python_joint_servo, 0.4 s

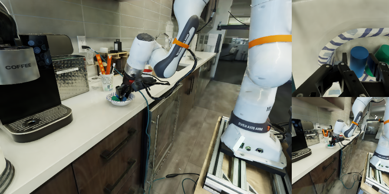R joints -1 11 7 -138 -59 170 70, 561 104 28, 41 -7 -91, 15 99 -1, 40. Camera 86 637 351, 48 -77 -41, -84 -55 5
arm.servo_j([-0.011, 0.199, 0.120, -2.403, -1.025, 2.970, 1.220])
arm.gripper.move(0.040)

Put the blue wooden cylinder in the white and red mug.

arm.servo_j([0.021, 0.226, 0.089, -2.386, -1.031, 2.986, 1.232])
